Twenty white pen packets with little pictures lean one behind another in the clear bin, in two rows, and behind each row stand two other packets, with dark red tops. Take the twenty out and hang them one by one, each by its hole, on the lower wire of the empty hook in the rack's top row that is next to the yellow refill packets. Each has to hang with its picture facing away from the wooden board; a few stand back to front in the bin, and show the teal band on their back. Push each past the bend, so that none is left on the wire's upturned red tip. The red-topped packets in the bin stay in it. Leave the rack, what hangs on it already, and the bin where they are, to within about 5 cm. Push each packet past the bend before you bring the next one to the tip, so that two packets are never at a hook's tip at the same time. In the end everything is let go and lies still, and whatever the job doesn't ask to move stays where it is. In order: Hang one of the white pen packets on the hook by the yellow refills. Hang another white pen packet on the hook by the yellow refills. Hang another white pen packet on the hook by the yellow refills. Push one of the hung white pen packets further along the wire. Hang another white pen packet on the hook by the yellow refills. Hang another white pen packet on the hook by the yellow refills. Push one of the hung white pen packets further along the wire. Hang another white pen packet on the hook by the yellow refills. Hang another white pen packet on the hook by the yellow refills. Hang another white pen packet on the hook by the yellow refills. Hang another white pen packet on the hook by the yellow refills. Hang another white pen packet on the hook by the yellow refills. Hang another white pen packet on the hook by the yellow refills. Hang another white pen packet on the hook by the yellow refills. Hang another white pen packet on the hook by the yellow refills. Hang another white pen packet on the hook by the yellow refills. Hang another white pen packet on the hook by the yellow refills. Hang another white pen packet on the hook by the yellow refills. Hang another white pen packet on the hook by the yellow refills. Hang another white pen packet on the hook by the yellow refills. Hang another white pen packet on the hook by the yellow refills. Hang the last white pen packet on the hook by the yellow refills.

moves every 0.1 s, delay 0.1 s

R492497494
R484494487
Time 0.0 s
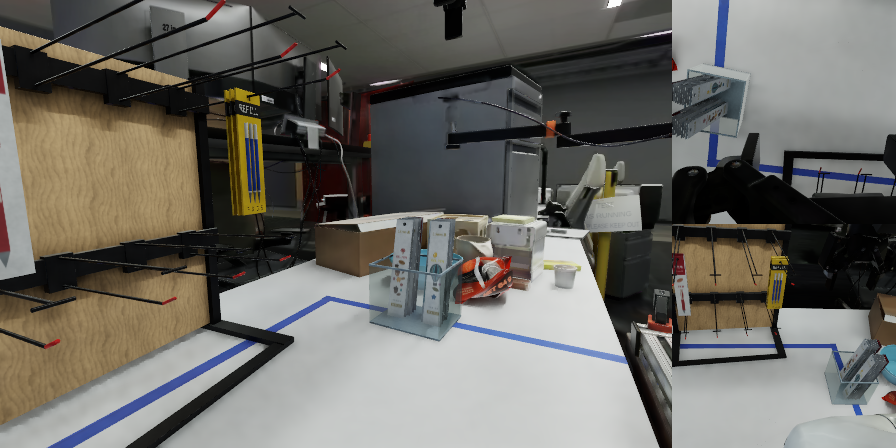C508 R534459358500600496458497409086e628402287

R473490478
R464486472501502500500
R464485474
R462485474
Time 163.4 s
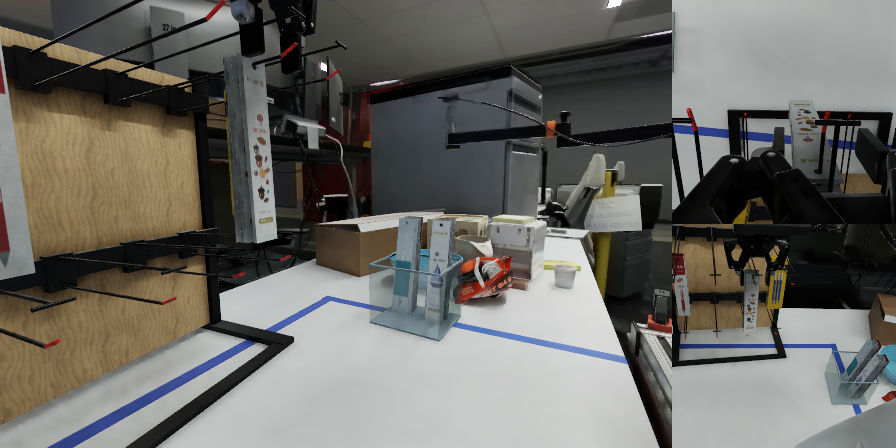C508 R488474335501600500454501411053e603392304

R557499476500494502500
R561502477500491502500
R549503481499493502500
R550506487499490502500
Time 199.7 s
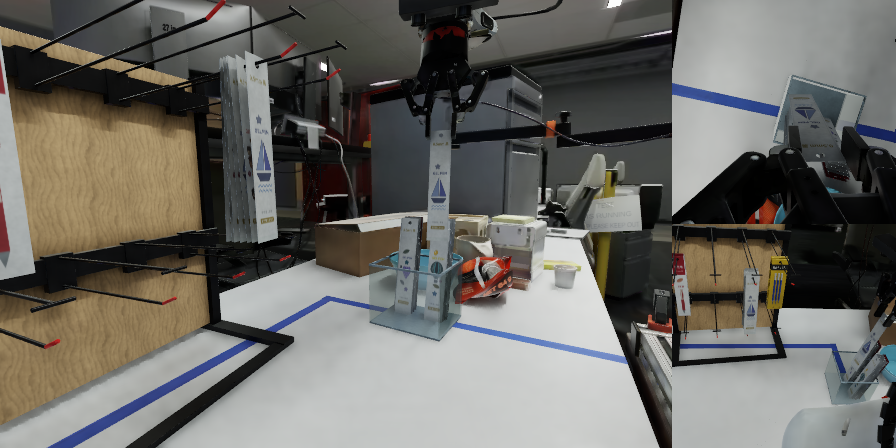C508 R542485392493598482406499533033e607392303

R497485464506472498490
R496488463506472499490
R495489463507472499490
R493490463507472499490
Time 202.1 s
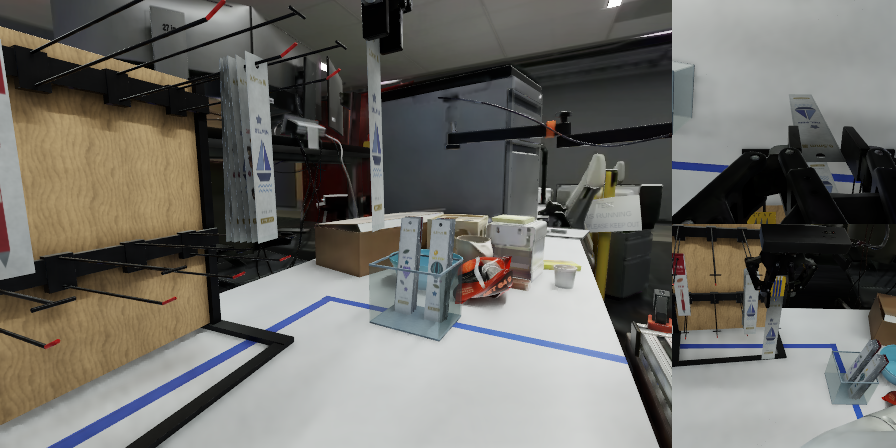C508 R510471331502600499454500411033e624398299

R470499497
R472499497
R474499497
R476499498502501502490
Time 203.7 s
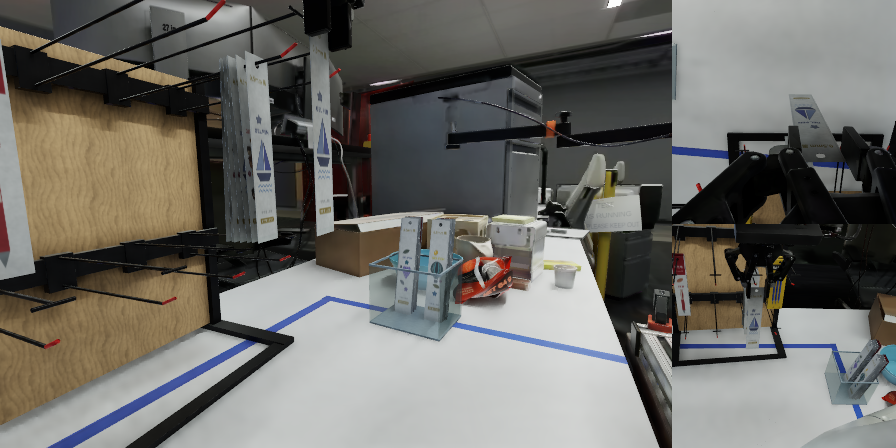C508 R498472328500600500454500411033e615394301

R501500503
R502500503
R502500502
R502500501
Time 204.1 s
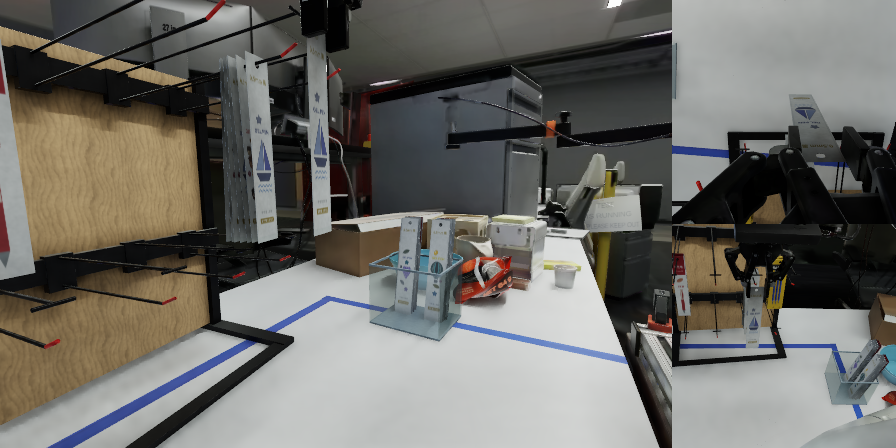C508 R498472329500600500453500412033e614394301

R501500501
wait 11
R498500501
R495500503
R492500505
R489500506
R490500505
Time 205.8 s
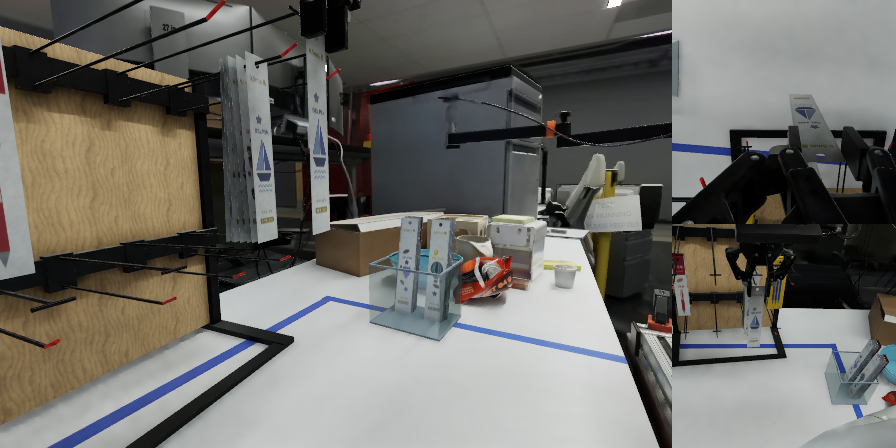C508 R497472330500600501453500411033e614394301

R489500505
R488501505
R488501505
R487501505
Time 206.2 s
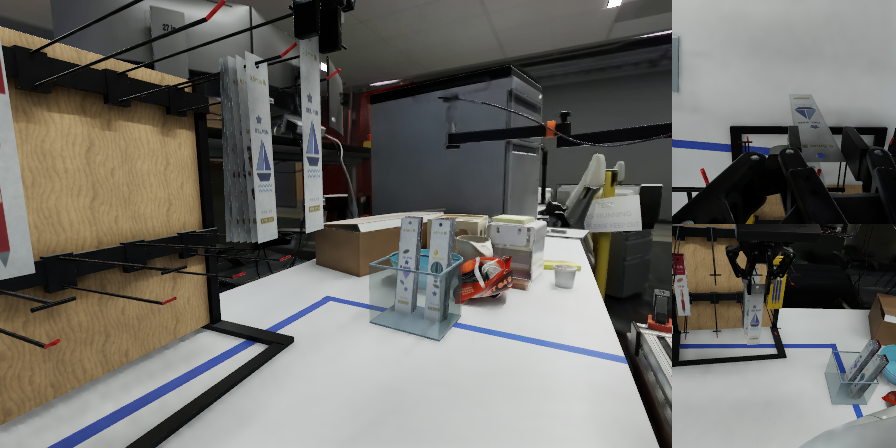C508 R496471331500600501453500411033e612394301

R487501505
R488501505
R490501504
R492501503
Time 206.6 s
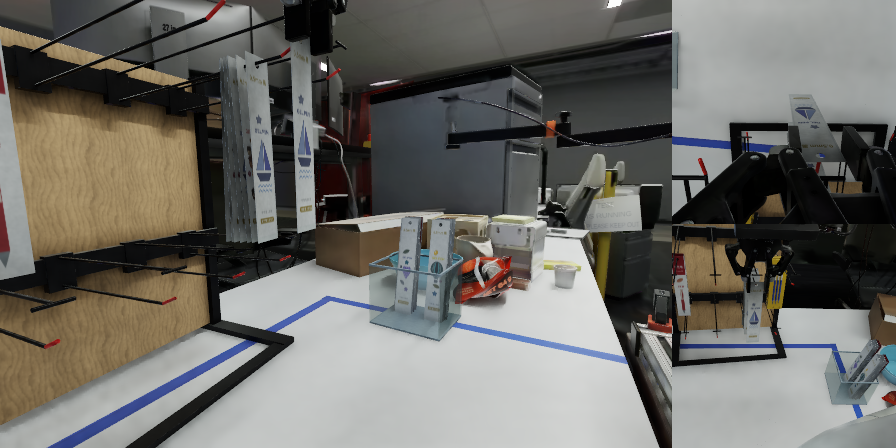C508 R494471332500600501454501411033e610393302

R494500502
R495500502
R496500502
R497500502
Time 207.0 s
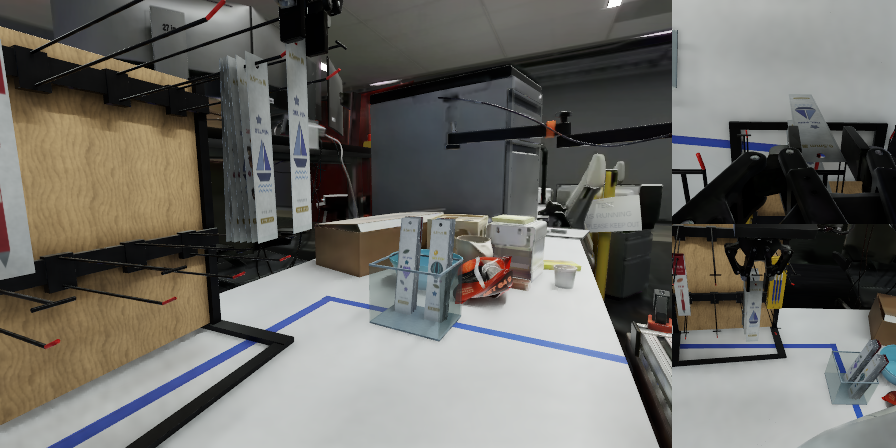C508 R493472332500600501454501411033e609393302

R498500501
hold
hold
R501498500
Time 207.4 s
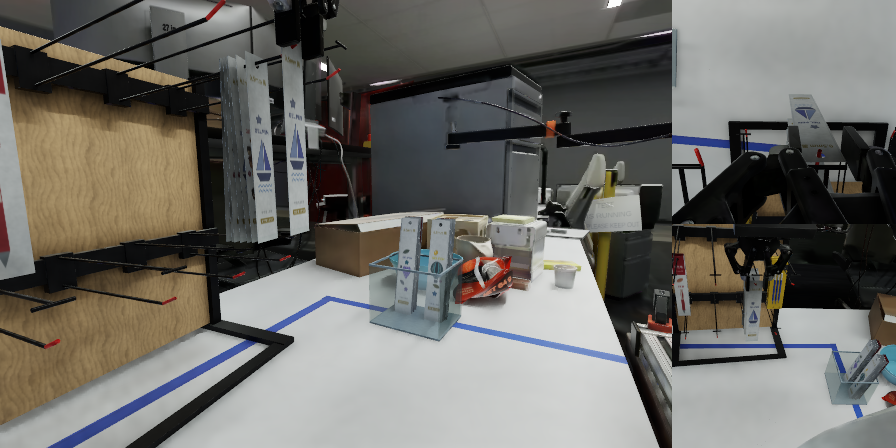C508 R492472332501600500454500411033e607392303

R501498499
R501498499
R501498499
R501498499
R501498499
R501498499
R501498499
R501498499
R495502503
R489507506
R480507510
R472507514
R467506516
R463505518
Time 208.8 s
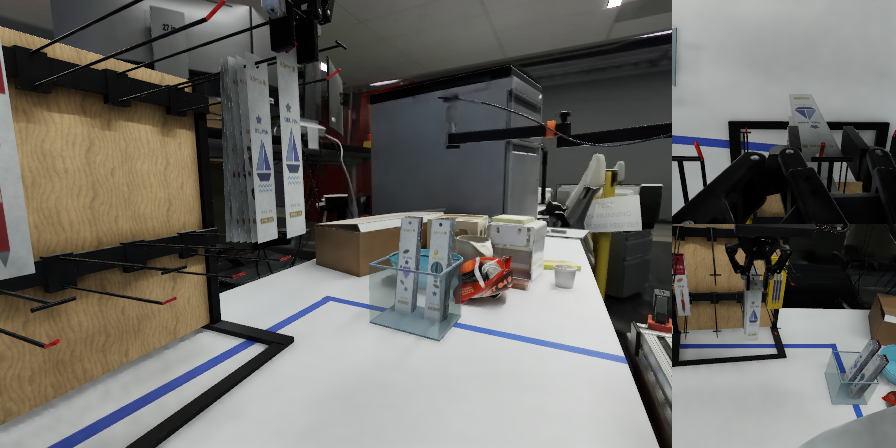C508 R489473334502600499454500411033e604392304

R469503514
R478503510
R486502506
R491502504
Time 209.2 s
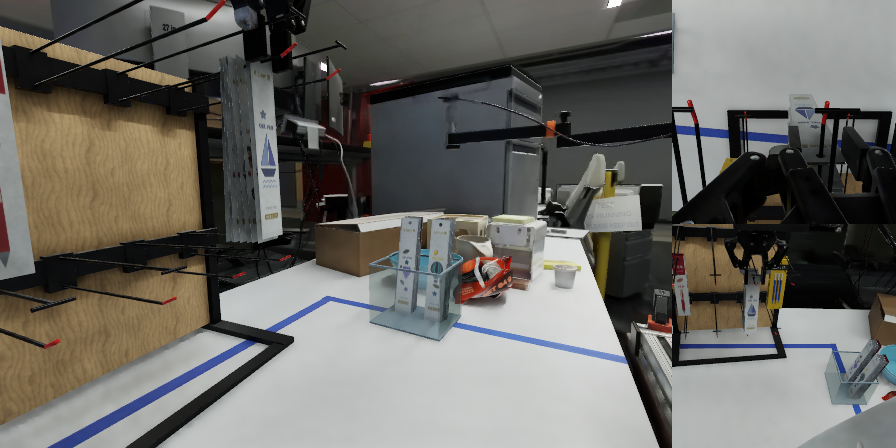C508 R483474337502600499454500411033e598391306

R493502503501500502520
R493502502501500502520
R494502502501500502520
R497503501500500501514
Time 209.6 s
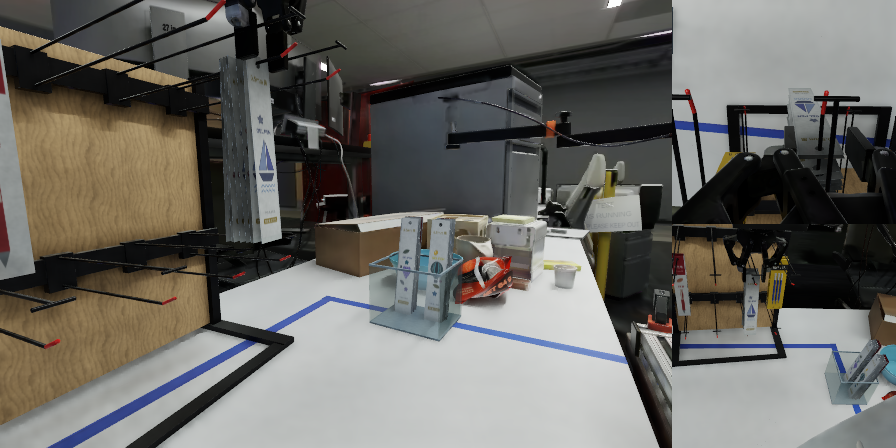C508 R482473338500600500454500411043e597391306

R501506500500500499506
R502507500
R512506494
R521504489
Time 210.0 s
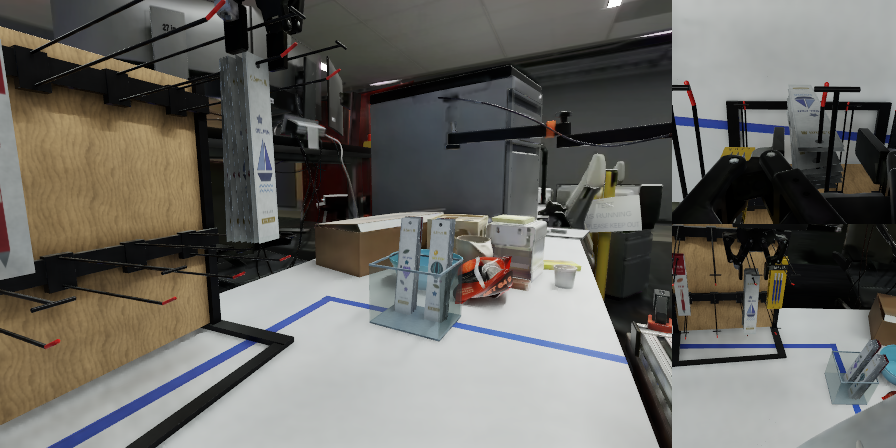C508 R481473338499600500454500411053e597391306

R534501482
R546498477
R549496476
R555497477499505500500
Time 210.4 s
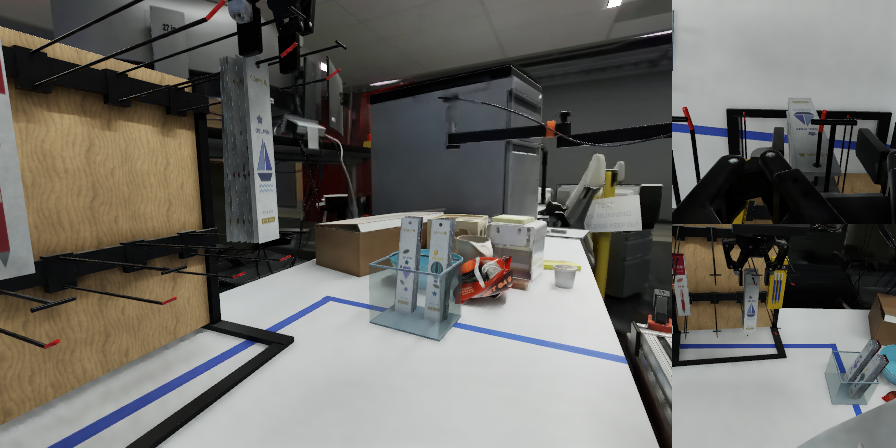C508 R486474335500600501455501411053e602392305

R559499477498510500500
R557501479498512499500
R558504485497517499500
R559507492497520499500
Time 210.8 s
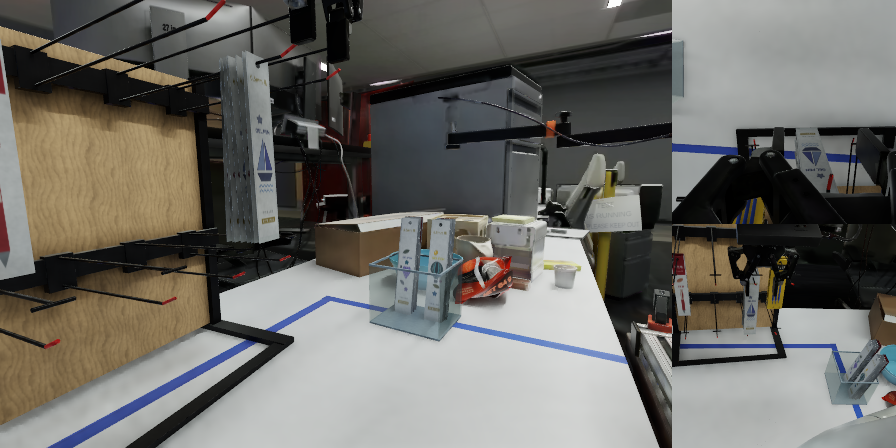C508 R500473332501600502448502415053e615395300

R552508495497520499500
R550511503496521499500
R548513509496522499500
R542513509495520499500
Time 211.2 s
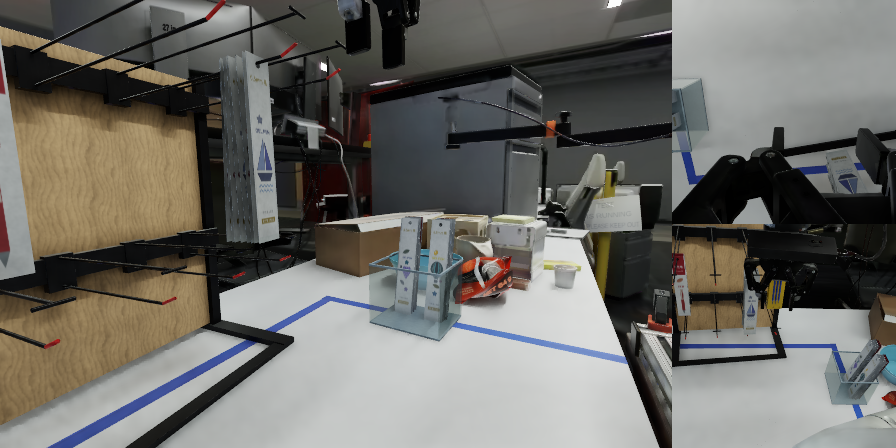C508 R512476335502600501433503426053e624398295

R541514514495521499500
R540515517495522499500
R536513515495520499500
R534514520496520499500
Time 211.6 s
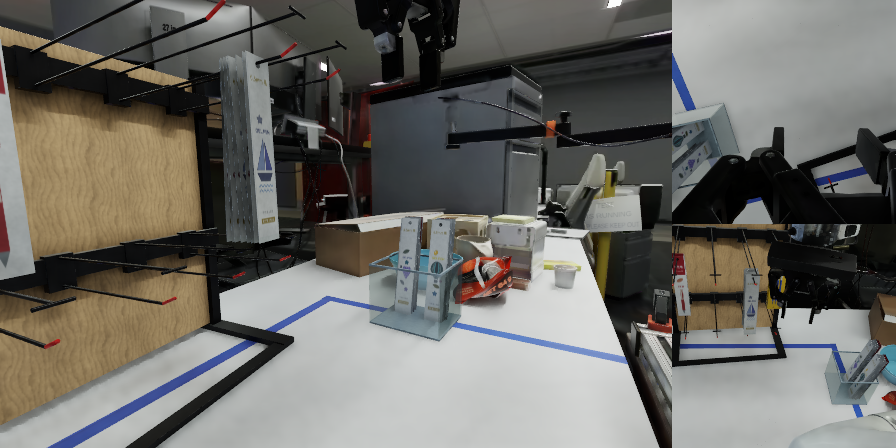C508 R520479341503600498422501438053e627400292

R532515524496521499500
R527513522497519499500
R523515527497520499500
R519516531498522500500
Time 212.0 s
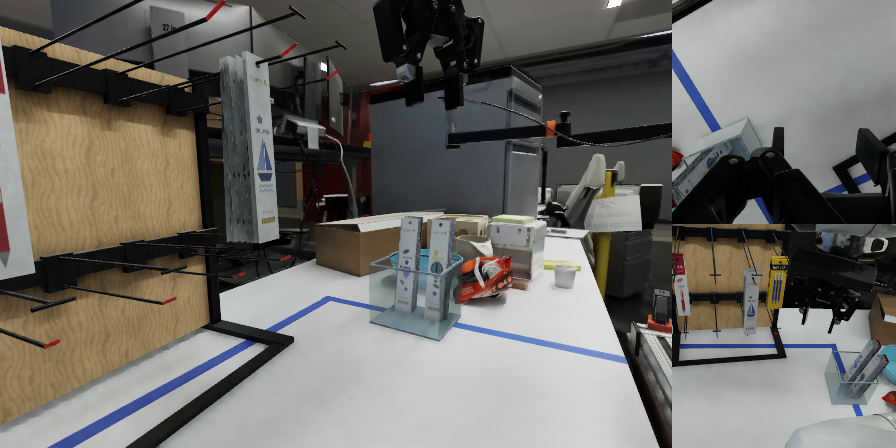C508 R528483350504600494412501453053e626400289

R514516529498520500500
R511517533497520499500
R508518536497521499500
R505516533497519499500
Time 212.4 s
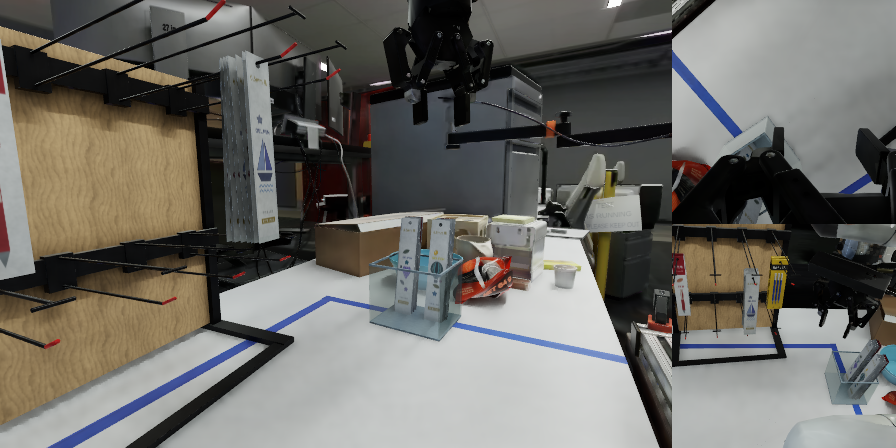C508 R533487361502600492404500473053e622398290

R502515537497520499500
R499513540497522499500
R497511536497520499500
R495511539497521499500
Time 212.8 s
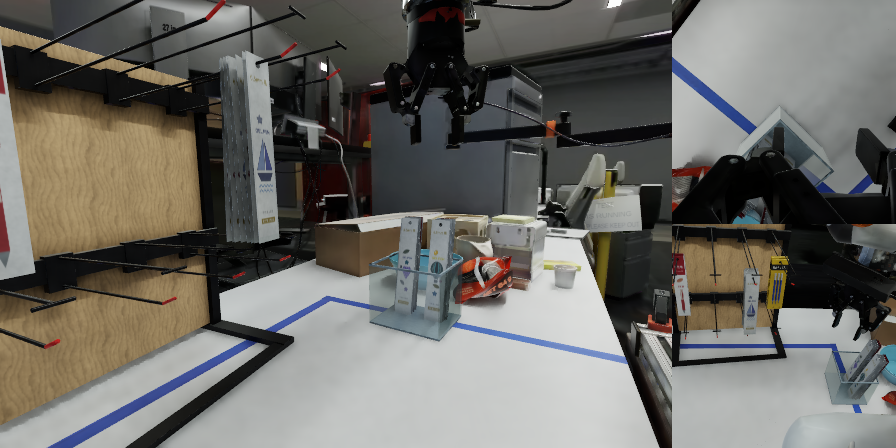C508 R534492372500600491400499491053e614395294

R493512541496522499500
R492511536496520500500
R491512537495521500500
R489512539495522501500
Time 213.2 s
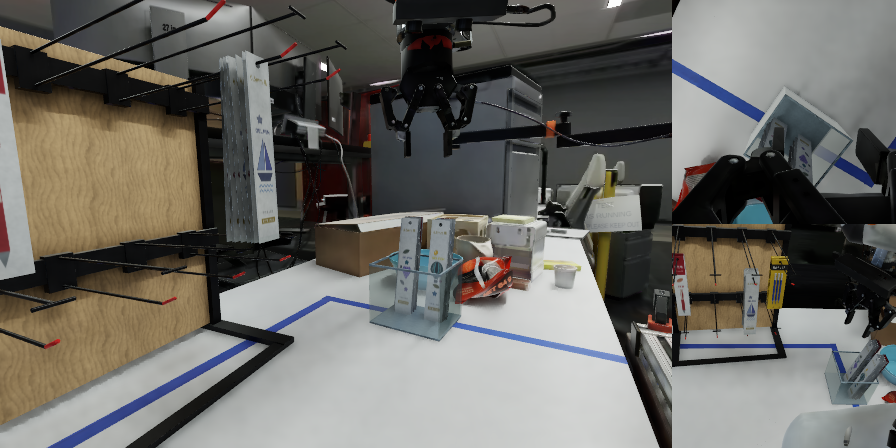C508 R534495383499599490400500506053e607393300

R489510535495520501500
R489514536495521501500
R489517538495523501500
R490517533496521501500
